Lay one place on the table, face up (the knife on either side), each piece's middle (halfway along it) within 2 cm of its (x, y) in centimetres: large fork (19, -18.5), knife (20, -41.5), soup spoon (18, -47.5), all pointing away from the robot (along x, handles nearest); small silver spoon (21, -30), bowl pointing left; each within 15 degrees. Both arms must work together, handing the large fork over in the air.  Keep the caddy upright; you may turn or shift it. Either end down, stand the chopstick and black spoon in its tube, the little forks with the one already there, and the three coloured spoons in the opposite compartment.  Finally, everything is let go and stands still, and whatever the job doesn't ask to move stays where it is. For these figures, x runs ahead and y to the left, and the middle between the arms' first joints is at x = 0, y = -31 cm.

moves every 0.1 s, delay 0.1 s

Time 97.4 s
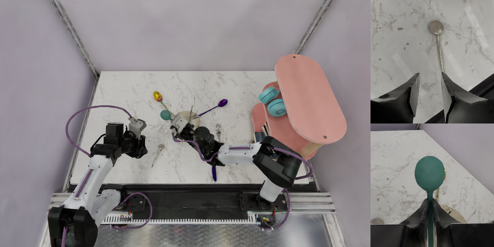C561 R487695361428498570565462566007 L455716338545576548585479452030

R501491500
R501495499
R501496499
R501497499
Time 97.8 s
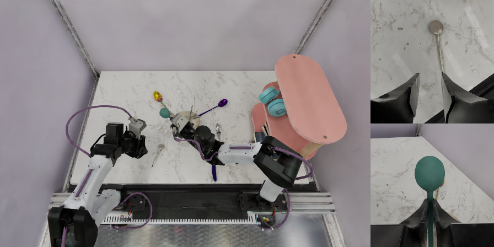C561 R487692361428495569566463566007 L455716338545576548585479452030

hold
hold
R500503500
R500504500
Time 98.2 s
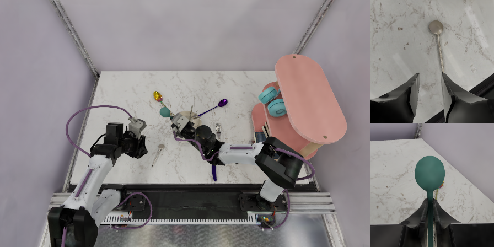C561 R487691361428494569566463565007 L455716338545575547585479452030

R500504500
R500504500
R500504500
R500504500
R502506499501501502494
R503509499503501504493
R505523497503501504493
R508542496
R509555496499500499494
R509555496498500498494
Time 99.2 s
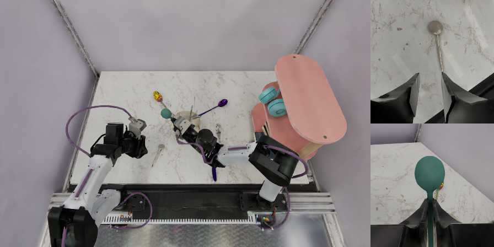C561 R488696361428490569567464565007 L455716338546575547585479452030

R508543497498500498493 L499502509502494503500
R507535497498500497493 L498504517504487506500
R506524497 L505509522506482510500
R505517498 L512512525507479512500
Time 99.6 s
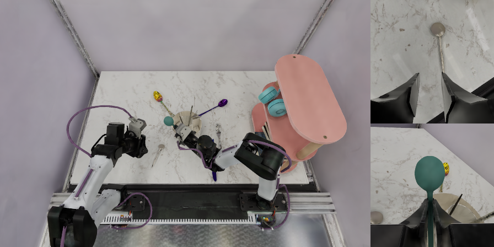C561 R489708360428494569566463565007 L455717340542576550587481455030

R504514498499500499524 L518516522508480512500
R504514498499500498524 L519518521508480512500
R504515498499500498521 L519518517507486511496
R504516498498500497500 L520516514505491511500
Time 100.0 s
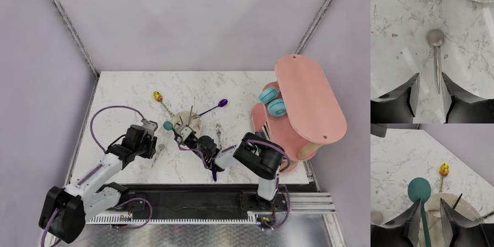C561 R490708360428492569567463565029 L464725341529580552592491462030

R504515498498500497500 L513512512505493507495
R503510499 L508509511505494504500
R505499494 L503500512506494501500
R507492488 L501497511506495501500
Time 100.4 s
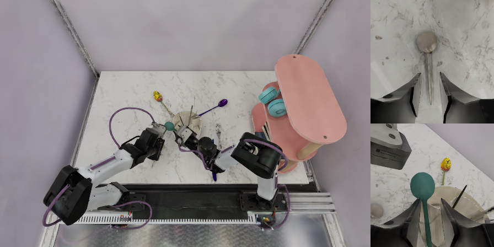C561 R491712360428495569566463566030 L469732342522583551593497464025

R512488476497500499500 L500497508505496502500
R514479467496500500500 L500497507505497502500
R505464451489495508500 L499497506504497502500
R494456440482491517500 L499497505504498502500
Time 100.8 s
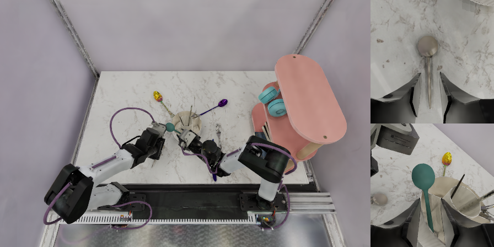C561 R495710353427498568564463567030 L469731343522582553594497466025

R492454441474483524500 L499498504503498502500
R495456447469476528500 L499498503502499501500
R506472464465474526500 L499499502
R513484476463474523500
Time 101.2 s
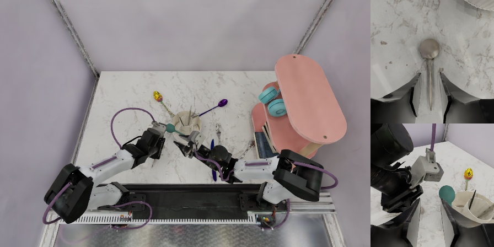C561 R494692337418489556557491581030 L469731344520581556594500467025

R515491481461474520500
R515490478461474519500
R515483475462474520500
R518477475463474521500
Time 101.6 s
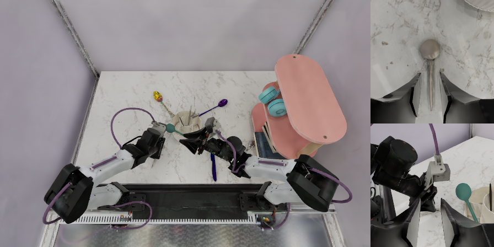C561 R500688337411487544539529587030 L469731344520580556594500467025

R519476480467477520500
R519474483470480519500
R516477487475485516500
R514480491479489514500
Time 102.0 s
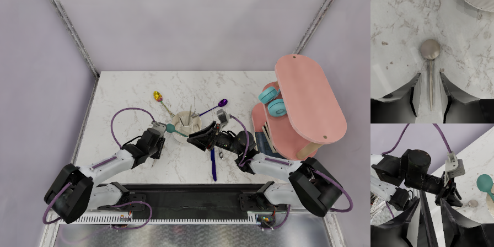C561 R507683335408482534518560578030 L469731344520580556594500467025

R510485494486492510500
R508489495492494507500
R504493495496496504500
R502496496497497502500
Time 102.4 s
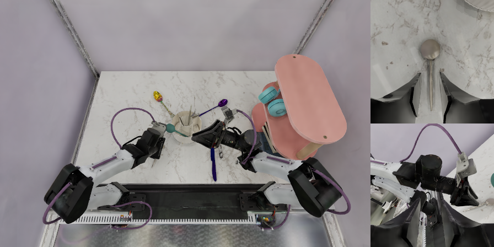C561 R510679334407477530507570571030 L469731344520580556594500467025

R500498497497498501500
hold
hold
hold
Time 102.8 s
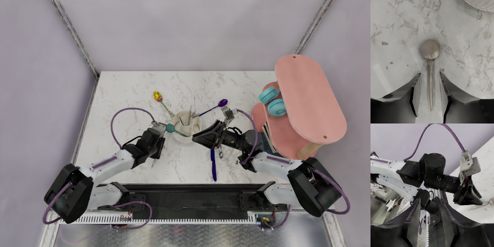C561 R510678333407477528504570571030 L469731344520580556594500467025

hold
R500496500495495501516 L500505498501500500500
R501494499492490501516 L500511497
R502490506492489502513 L499515497
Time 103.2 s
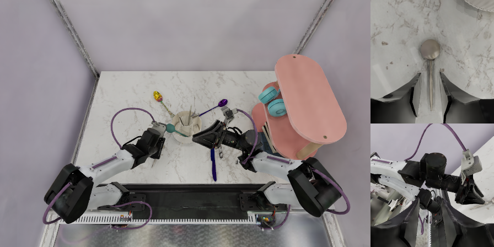C561 R511678333407478528503573568039 L469731344520580556594500467025

R501483512494490504500 L499515498
R500481512498492504500 L501510501
R500482509500494504500 L503506502
R499486503502496503500 L503504503
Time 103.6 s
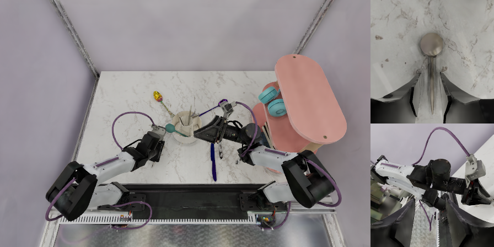C561 R512677337405478523497578562046 L468736342519581555594500467025

R499488501502497502500 L503504502
R498491501503498502500 L502505501
R498491502503499501500 L502505501
R498492503503500501500 L501504501
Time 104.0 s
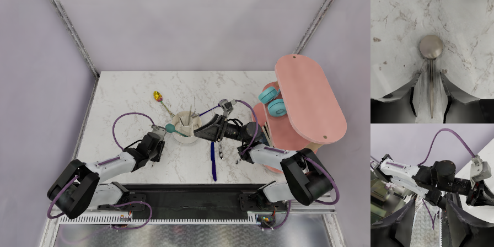C561 R512676337405477520494579561046 L468737343520580556594500467025

R499492503 L501502501
R499493503 L500503499
R499497502 L500503499
L500503498
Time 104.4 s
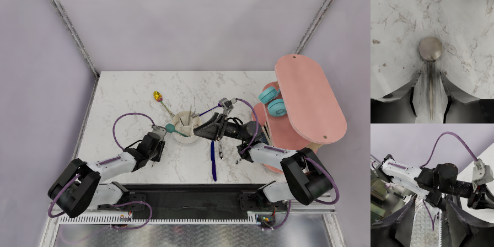C561 R512674337405476519493577563046 L468738343520580557594500467025

L500503498
L499503497499500501475
L499503497499500501475
L499503497498500501485
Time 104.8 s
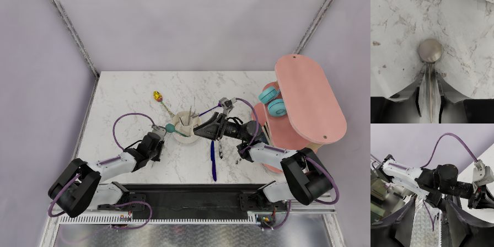C561 R512673337405475519493577563046 L469737344520579558594500467010

L498503497
L498503497
L498502497
L494499492496500503497
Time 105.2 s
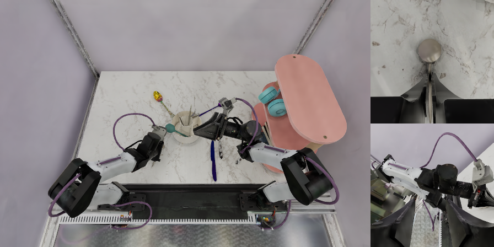C561 R511674338405476519493577563046 L469737344521579558594500467004

L490496486493500505497
L493481486493500503497
L498466487495501500497
L520446485499503483497
